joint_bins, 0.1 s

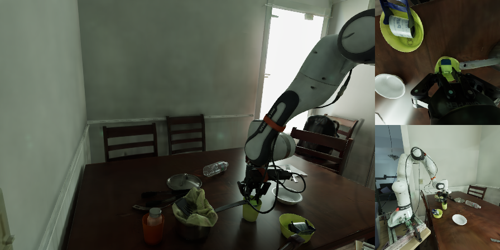R joints -22 16 -1 -140 2 157 19, 442 -197 79, -1 -1 -100, 68 73 -2, 32. Camera 195 587 575, 59 -77 -23, -79 -62 4

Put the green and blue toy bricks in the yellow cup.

128 128 128 127 129 129 127 141
